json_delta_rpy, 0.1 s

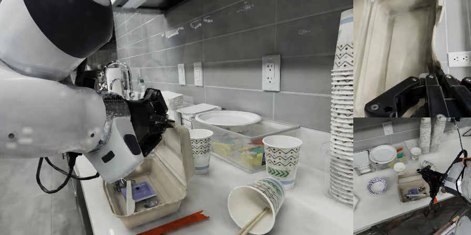R 450 -160 188, 91 33 -27, 30 -7 95, 6. Camera 151 -544 307, 63 75 -21, 75 -66 -7

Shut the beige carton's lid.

{"arm": {"position": {"x": -6.3, "y": 2.3, "z": -2.1}, "rotation": {"roll": -0.9, "pitch": -2.8, "yaw": 0.0}, "grip": 0.00}}
